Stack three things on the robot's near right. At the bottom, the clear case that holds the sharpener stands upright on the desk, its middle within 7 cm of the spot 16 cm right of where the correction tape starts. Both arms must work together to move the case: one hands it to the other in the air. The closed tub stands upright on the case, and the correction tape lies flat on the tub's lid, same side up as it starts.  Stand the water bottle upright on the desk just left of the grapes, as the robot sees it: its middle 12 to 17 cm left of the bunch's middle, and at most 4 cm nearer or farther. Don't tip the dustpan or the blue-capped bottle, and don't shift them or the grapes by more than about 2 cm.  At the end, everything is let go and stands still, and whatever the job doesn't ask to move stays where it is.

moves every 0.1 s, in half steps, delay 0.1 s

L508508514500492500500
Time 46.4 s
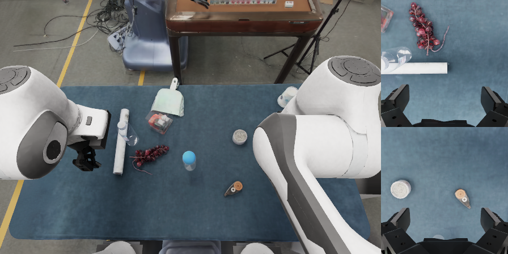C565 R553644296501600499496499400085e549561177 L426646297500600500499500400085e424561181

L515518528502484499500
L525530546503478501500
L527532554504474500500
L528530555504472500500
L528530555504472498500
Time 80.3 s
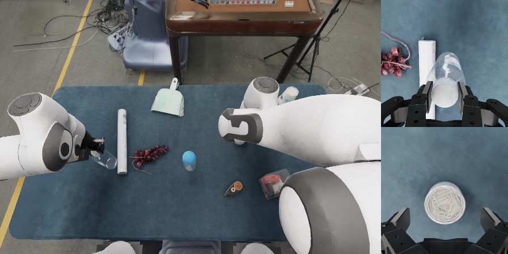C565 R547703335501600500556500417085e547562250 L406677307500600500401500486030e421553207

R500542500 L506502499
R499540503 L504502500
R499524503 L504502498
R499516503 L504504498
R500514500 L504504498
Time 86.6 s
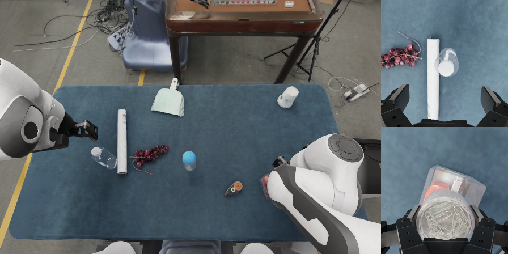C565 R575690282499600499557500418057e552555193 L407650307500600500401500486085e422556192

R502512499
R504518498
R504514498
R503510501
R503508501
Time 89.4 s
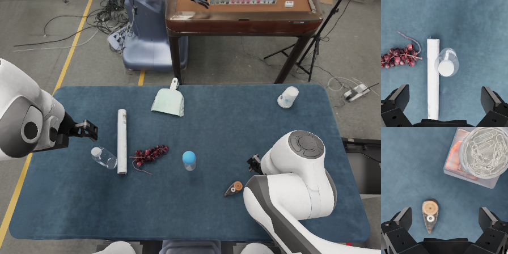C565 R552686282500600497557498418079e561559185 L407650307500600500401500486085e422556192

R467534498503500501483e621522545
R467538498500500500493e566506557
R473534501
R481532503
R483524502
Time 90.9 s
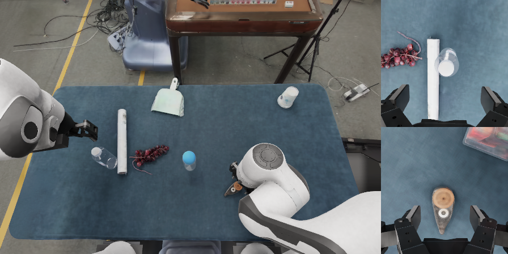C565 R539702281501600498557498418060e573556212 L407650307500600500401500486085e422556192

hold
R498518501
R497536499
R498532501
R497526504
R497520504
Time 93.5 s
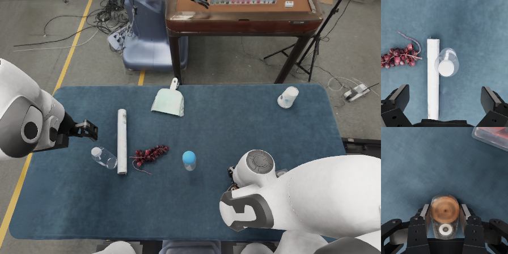C565 R539716282501600498556498417035e551555231 L407650307500600500401500486085e422556192

R503460501
R519426501e673504375
R540400506e685524325
R552394503
R545408495
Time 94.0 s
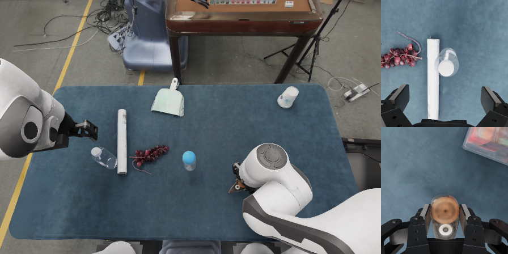C565 R542701282499600499556499417035e577558210 L407650307500600500401500486085e422556192

R544416496
R546410500
R540422498
R532440496
R515474498
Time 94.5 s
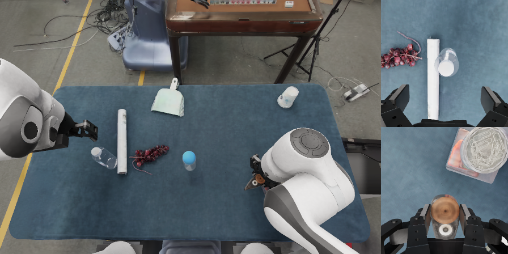C565 R552680282499600499556499417035e592573179 L407650307500600500401500486085e422556192

R507492501
R504502500
R503502501
R504500503
R504500503
R505500502
R504500503
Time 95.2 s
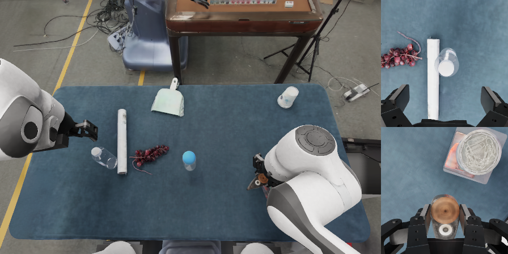C565 R553678281500600498556498417035e592575176 L407650307500600500401500486085e422556192

hold
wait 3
R516500500
R533502502
R555502504
R562502505
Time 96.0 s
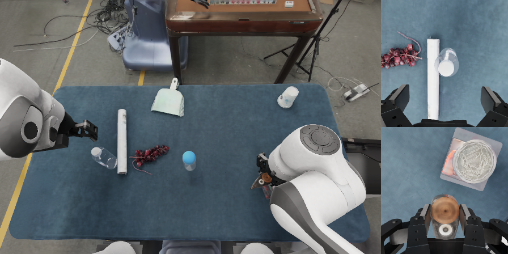C565 R558678282501600499556498417035e591575176 L407650307500600500401500486085e422556192

R562502505
R559504504
R536502503
R531502503
R530502501e510506501
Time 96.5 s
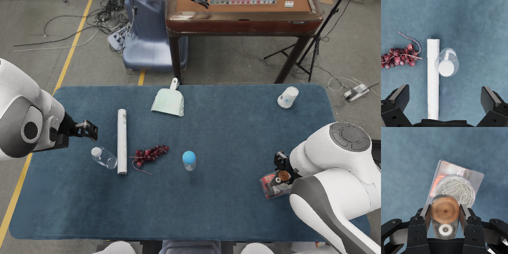C565 R571678283501600499556498417035e590576173 L407650307500600500401500486085e422556192

R533504502e512508500
R523508501
R514512501
R514514501
R510508501
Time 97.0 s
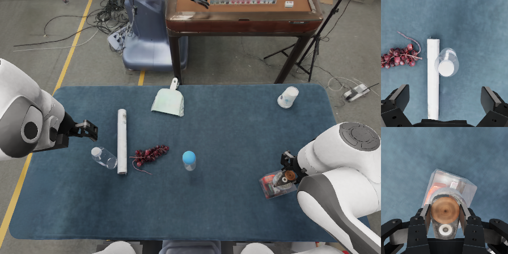C565 R577680284501600498556498417035e591576173 L407650307500600500401500486085e422556192

R503508501
R500512500
R502518499e513502511
R500512500e516506507
R498508501
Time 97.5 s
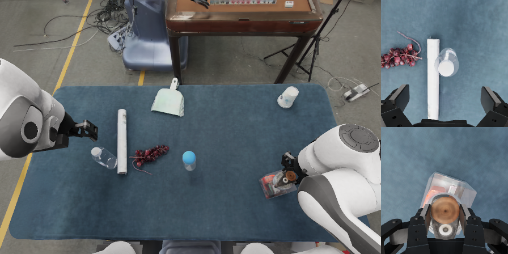C565 R578683284501600498556498417035e591575175 L407650307500600500401500486085e422556192

R498506501
R500506500498500501525
R498506501500500500525
R498502501500500500525
R500502500500500500518
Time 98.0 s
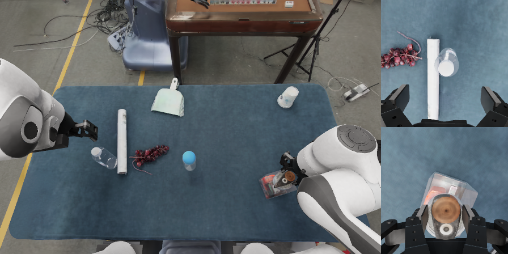C565 R578684284501600498556498417047e592576176 L407650307500600500401500486085e422556192

R499502498498500501508
Re509506500
Re508508498
hold
hold
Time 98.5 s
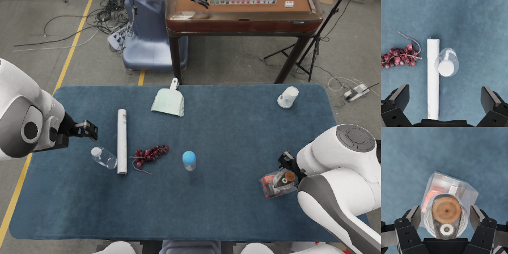C565 R578684284501600498556498417060e593576176 L407650307500600500401500486085e422556192

hold
hold
R500484500
R500468500
R500440500500500500525
R501426497500500500525
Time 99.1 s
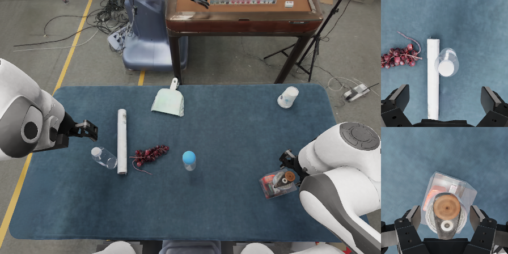C565 R578680284501600498556498417061e594578174 L407650307500600500401500486085e422556192

R499416498500500500522
R498416496498500501513
R496432497
R497446499
R497474499
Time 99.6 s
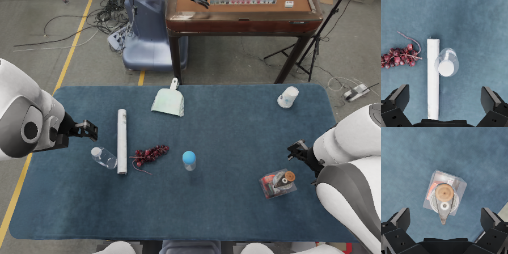C565 R579661284501600498556498417085e593583167 L407650307500600500401500486085e422556192

R497490499
R496500497
hold
hold
hold
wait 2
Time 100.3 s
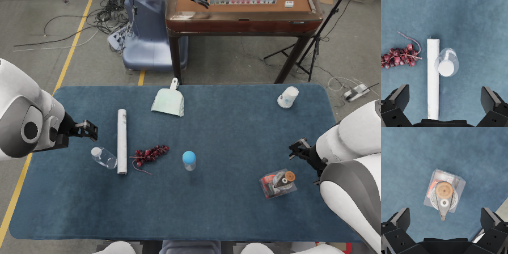C565 R578659284501600497556497417085e593583167 L407650307500600500401500486085e422556192

hold
hold
hold
hold
hold
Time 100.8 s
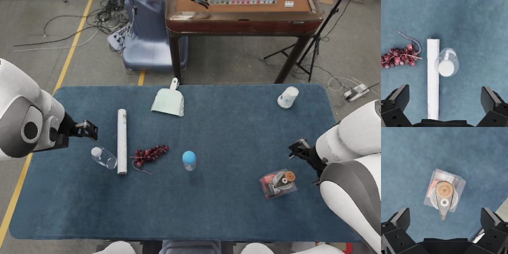C565 R578659284501600497556498417085e593583167 L407650307500600500401500486085e422556192

hold
hold
hold
hold
hold
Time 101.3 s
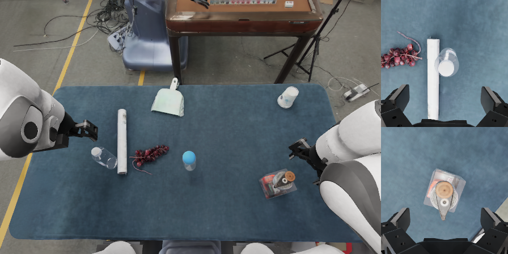C565 R578659284501600497556498417085e593583167 L407650307500600500401500486085e422556192

done
